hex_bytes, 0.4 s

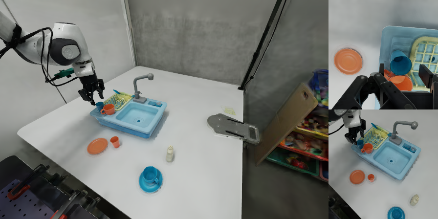R -362 386 554, 0 100 -1, 29 1 96, 63. Camera 564, 0 63 78, 100 0 0

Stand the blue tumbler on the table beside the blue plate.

7F780691E8008008004A4
